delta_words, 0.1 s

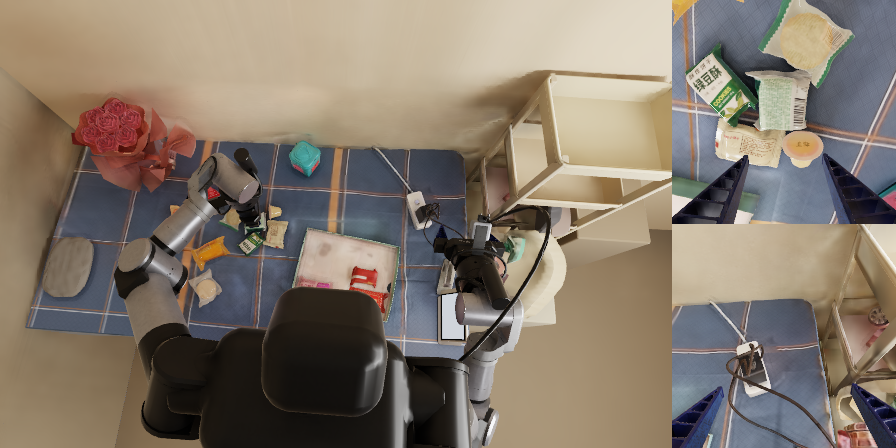R 342 1003 296, 6 55 83, 100 0 -7, 103. L -222 1144 384, 1 100 2, -14 -2 99, 63. Camera 1234, 1 96 29, 100 -1 0

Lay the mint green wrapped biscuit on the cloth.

R right 0 L left 2 down 43 near 3 tipnear 1 cw 1 close 1
